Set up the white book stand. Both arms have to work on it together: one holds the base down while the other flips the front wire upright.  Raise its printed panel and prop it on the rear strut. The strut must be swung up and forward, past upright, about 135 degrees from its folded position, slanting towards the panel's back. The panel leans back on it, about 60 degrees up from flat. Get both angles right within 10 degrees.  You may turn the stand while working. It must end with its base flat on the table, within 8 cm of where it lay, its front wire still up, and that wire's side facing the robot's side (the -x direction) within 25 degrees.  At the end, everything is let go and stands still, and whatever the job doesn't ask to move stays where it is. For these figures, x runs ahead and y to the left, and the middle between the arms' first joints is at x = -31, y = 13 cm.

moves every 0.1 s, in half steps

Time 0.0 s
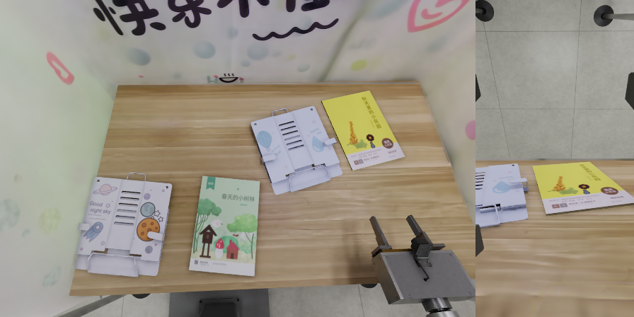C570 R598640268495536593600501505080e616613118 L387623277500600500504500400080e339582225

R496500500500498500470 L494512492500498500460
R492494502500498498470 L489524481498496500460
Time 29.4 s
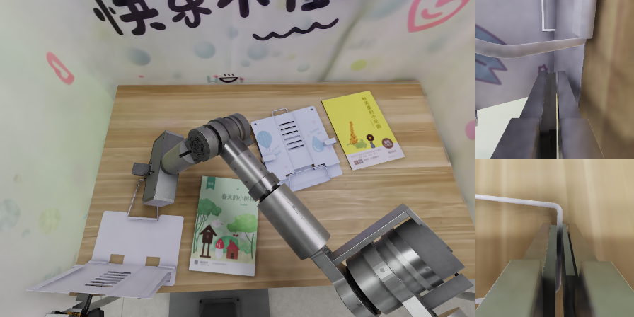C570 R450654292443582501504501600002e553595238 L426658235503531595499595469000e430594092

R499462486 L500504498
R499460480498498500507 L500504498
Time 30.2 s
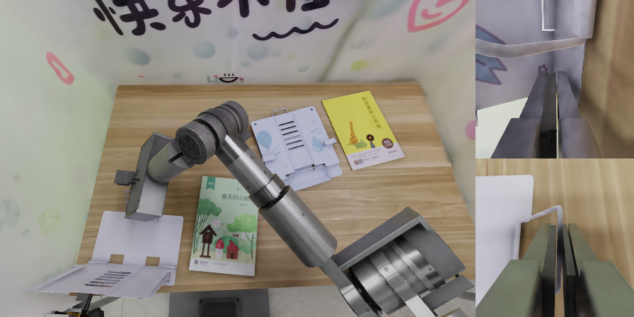C570 R449638280443582495504509600003e554596238 L426658235503531595498595469000e430594092

R498482454484500501500 L502504498
R498486452482500501500 L502504498
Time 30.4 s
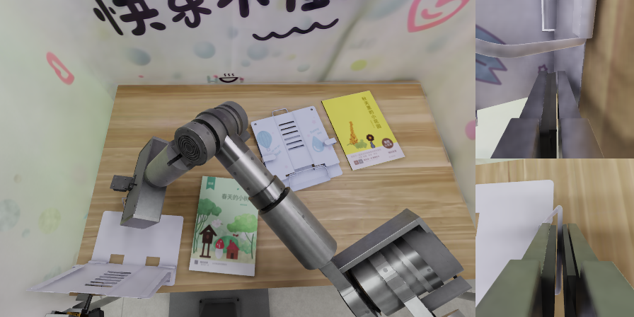C570 R449636275442581490504515599003e554596237 L426658235503531595498595469000e430594092

R496492450482498501500 L502504498
R496498450482500501500 L502504498
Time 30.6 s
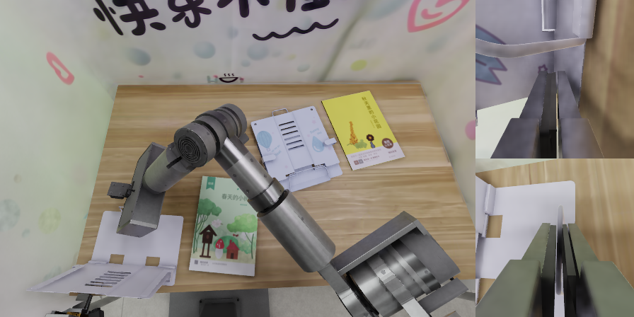C570 R448636269442580484504522598003e553597236 L426658235503531595498595469000e430594092

R498502448482500501500 L502504498
R498508448482498499500 L502504498
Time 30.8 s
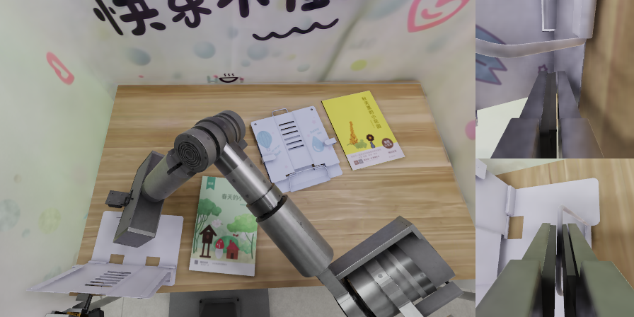C570 R448636264442578479503528596003e553599234 L426658235503531595498595469000e430594092

R498512450484500499500 L502504498
R498516454484500501500 L500504498
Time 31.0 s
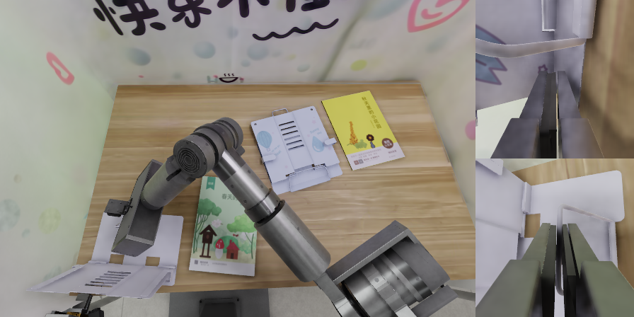C570 R448637259442577475504534594003e552600233 L426658235503531595498595469000e430594092

R498522456482498501500 L500504498
R500522466486500499500 L502504496
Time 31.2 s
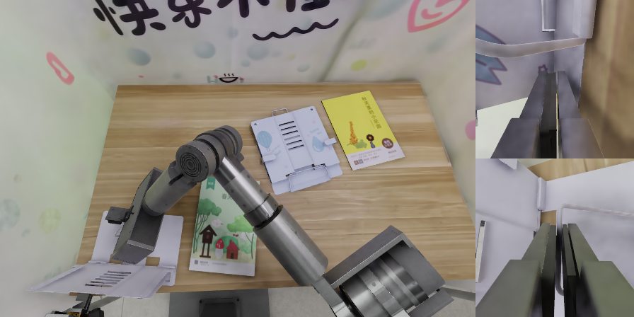C570 R448639255441575470503540592003e552602231 L426658235503531595498595469000e430594092

R499520472488500499500 L502504498
R499516478490500502500 L502504498
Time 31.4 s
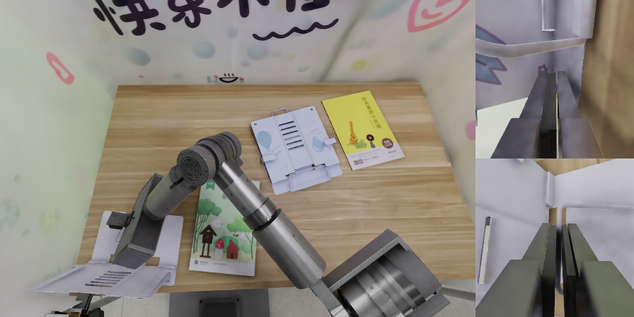C570 R448641252441574467503543590003e552603230 L426658235503531595498595469000e430594092

R501514482492500502500e510506502 L502504498
R500510490e512500509
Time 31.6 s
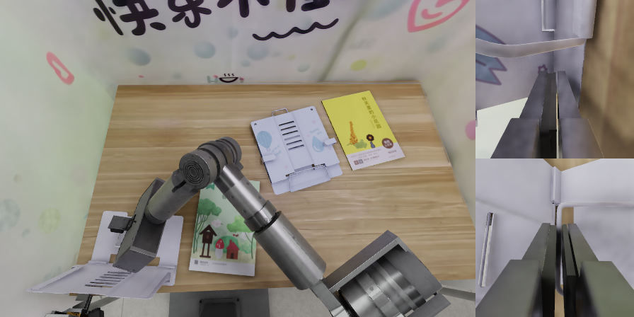C570 R448643250441573465503546589003e553604229 L426658235503531595498595469000e430594092

R502506498 L500504498
R502502500500498498516 L502504498
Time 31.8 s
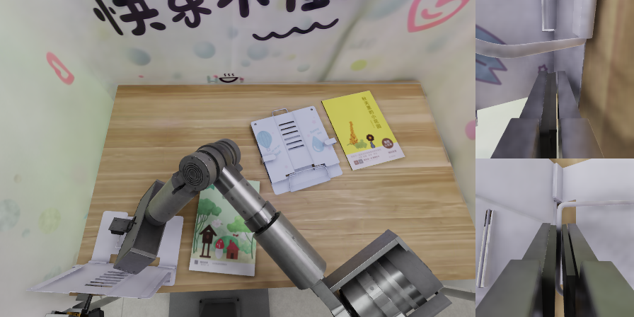C570 R448644249441573464503546589007e553604230 L426658235503531595498595469000e430594092

R500500500500500500516 L502504498
R500498500500500500506 L502504498
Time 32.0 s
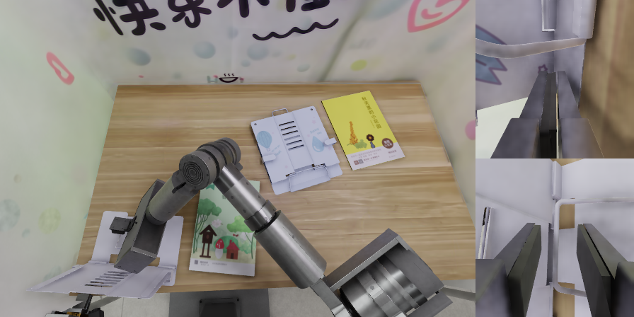C570 R448643250442573464503546589018e553603230 L426658235503531595498595469000e430594092

L500504498
L500504498
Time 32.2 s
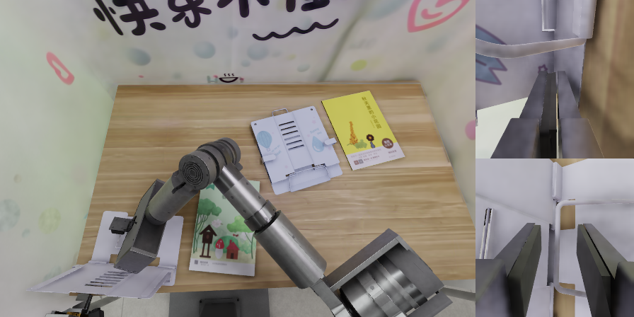C570 R448643250442573464503546589018e553603230 L426658235503531595498595469000e430594092

L502504498
R504494504 L502504498
R510490506 L502504498
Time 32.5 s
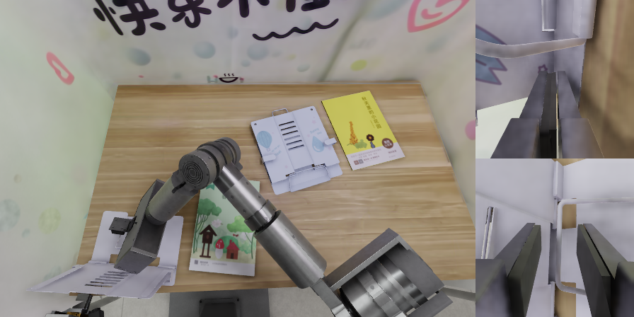C570 R448643249442573464503546589018e553603230 L426658235503531595498595469000e430594092

R520478511 L502504498
R527468515502500500500 L502504498
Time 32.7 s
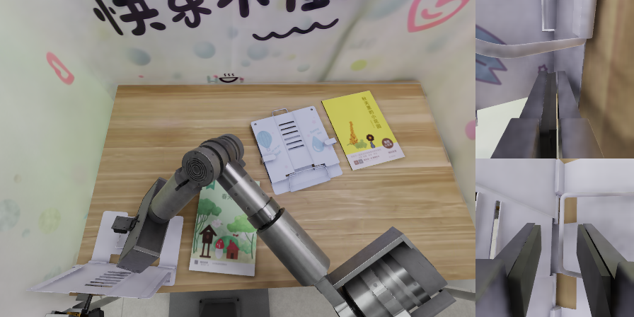C570 R451641250442573464503546589018e555603231 L426658235503531595498595469000e430594092

R543456518508502504518 L500504498
R557450515512502507518 L500504498
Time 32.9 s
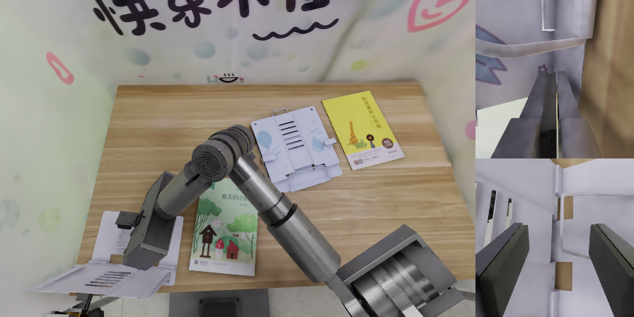C570 R455635252441573467502543590034e559604233 L426658235503531595498595469000e430594092

R570450511516502509505 L502504498
R572450509518504509500e578524508 L502504498
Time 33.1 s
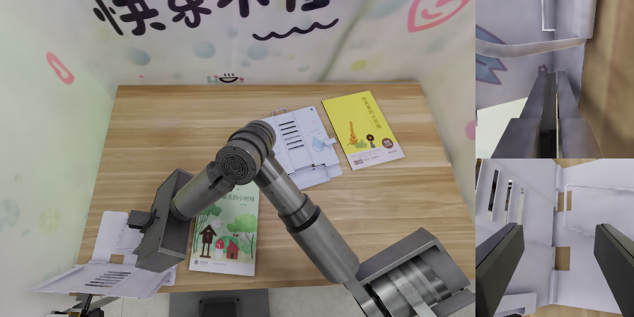C570 R462629253438573472501537593036e566607233 L426658235503531595498595469000e430594092

R576452495522504511500e584530498 L500504498
R581452484526504511500 L502504498
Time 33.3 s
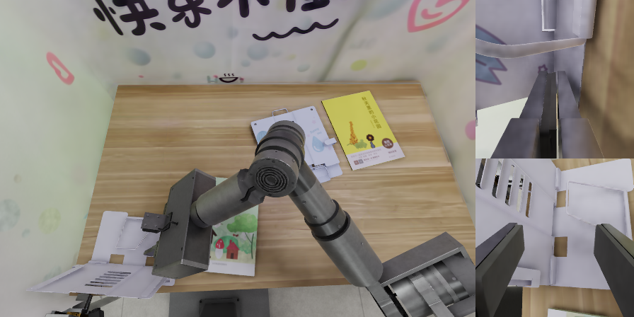C570 R469623252434572478501529596036e574610233 L426658235503531595498595469000e430594092

R573456471525504513500 L502504498
R564460465527504513500 L502504498
